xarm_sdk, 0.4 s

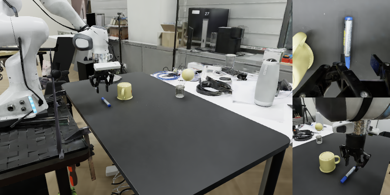R 366 105 80, -2 2 -100, -100 0 2, 50. Camera 20 -1013 492, 46 81 -37, 87 -49 -1
arm.set_servo_cartesian([366.3, 105.2, 80.0, 178.8, 1.2, -90.3])
arm.set_gripper_position(484)

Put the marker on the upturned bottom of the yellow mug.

arm.set_servo_cartesian([379.2, 102.2, 83.1, 179.8, -0.1, -90.9])
arm.set_gripper_position(480)
